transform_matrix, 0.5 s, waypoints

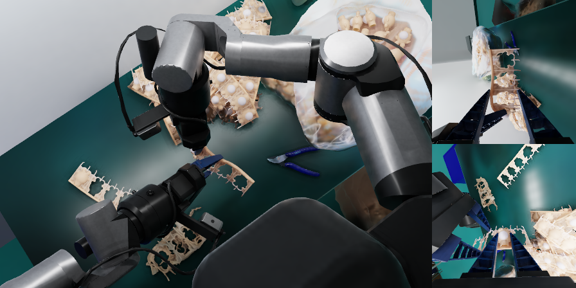R 358 -97 181, -31 18 -93, 91 -22 -34, 25. L 303 -100 176, 7 -84 -54, -7 53 -84, 56. Camera 139 7 1182, 19 -14 -97, -58 -81 0
right matrix: 0.266 0.914 -0.308 0.358 0.959 -0.219 0.180 -0.097 0.097 -0.343 -0.934 0.181; gripper: 0.025
left matrix: -0.995 -0.075 0.069 0.303 -0.098 0.531 -0.842 -0.100 0.026 -0.844 -0.535 0.176; gripper: 0.056

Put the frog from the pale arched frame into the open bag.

right matrix: 0.265 0.911 -0.316 0.362 0.959 -0.217 0.180 -0.086 0.096 -0.351 -0.932 0.190; gripper: 0.000
left matrix: -0.995 -0.075 0.071 0.305 -0.100 0.531 -0.841 -0.099 0.025 -0.844 -0.536 0.176; gripper: 0.015
